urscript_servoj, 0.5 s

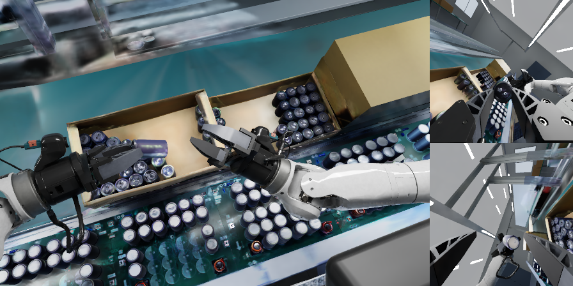R joints -59 -43 10 -121 127 -26 29, 344 80 371, 57 73 38, 30 24 -92, 89. L joints 140 -4 -124 -104 -94 24 -62, 354 201 375, 22 -97 -14, -73 -26 64, 35. Camera 98 129 834, 44 -14 -89, -31 -95 0
servoj([-1.0340, -0.7427, 0.1828, -2.1113, 2.2128, -0.4519, 0.4990]) # right
rq_move(2) # right
servoj([2.4382, -0.0683, -2.1563, -1.8129, -1.6416, 0.4153, -1.0788]) # left
rq_move(156) # left

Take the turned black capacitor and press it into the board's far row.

servoj([-1.2228, -1.0143, 0.2273, -2.0902, 2.4024, -0.6035, 0.4463]) # right
rq_move(255) # left
